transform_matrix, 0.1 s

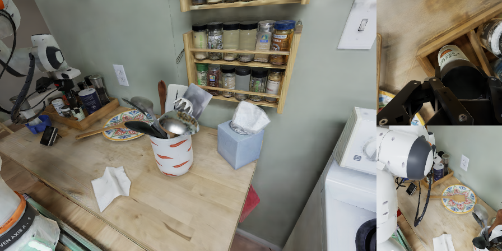R 454 380 95, -3 0 -100, 48 88 -1, 49. Camera 36 -538 530, 68 43 -59, 47 -88 -9
matrix: -0.878 0.478 -0.035 0.454 0.478 0.879 0.004 0.380 0.033 -0.013 -0.999 0.095; gripper: 0.049

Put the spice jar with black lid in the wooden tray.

matrix: -0.874 0.486 -0.003 0.458 0.486 0.874 -0.001 0.382 0.002 -0.002 -1.000 0.092; gripper: 0.009
